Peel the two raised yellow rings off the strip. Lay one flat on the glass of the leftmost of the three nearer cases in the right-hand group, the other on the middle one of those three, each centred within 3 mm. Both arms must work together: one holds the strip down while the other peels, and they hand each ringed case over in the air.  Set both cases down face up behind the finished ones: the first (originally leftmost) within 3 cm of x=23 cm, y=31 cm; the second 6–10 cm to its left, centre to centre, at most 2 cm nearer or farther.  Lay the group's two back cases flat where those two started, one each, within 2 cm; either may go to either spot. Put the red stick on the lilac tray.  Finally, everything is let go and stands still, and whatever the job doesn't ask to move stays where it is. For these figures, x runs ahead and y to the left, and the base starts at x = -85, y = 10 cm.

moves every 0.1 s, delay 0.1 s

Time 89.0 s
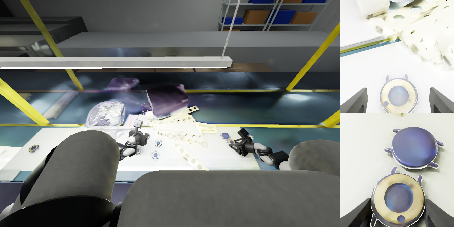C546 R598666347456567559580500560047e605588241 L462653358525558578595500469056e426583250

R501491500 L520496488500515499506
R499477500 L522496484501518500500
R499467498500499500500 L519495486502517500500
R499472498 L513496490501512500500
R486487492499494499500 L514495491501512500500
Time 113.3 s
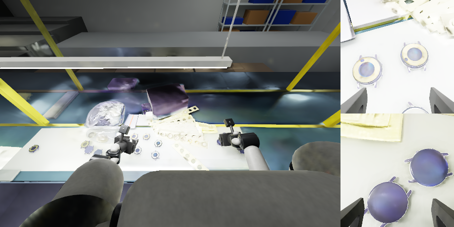C546 R584656350497583555599494514061e579604242 L449646344527558576594500467057e436592223

R503495508497481496500
R504497507496481496500
R504497506496481497500
R506496507497481496500
R506496507497481496500
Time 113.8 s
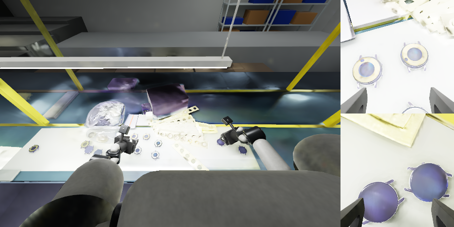C546 R586655352484587546588492546061e596594248 L449646344527558576594500467057e436592223

R506497506496481496500
R508496507496482495500
R508495507497482495500
R507495507497481496500
R508496507497481496500
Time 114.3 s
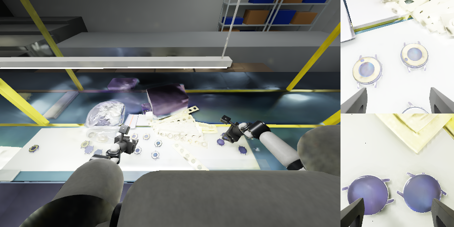C546 R587655355475591534568492573061e606583256 L449646344527558576594500467057e436592223

R508496507497482496500
R507495508497482496500
R507495507496482496500
R507495507497482496500
R507494508497482496500
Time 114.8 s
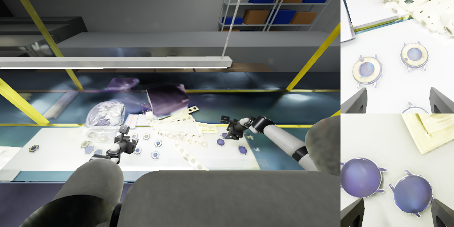C546 R590655357471594518540495592061e609575264 L449646344527558576594500467057e436592223

R506496508497482497500
R503496508497482497500
R502496508497482497500
R500501507497486498500
R500505507498489499500
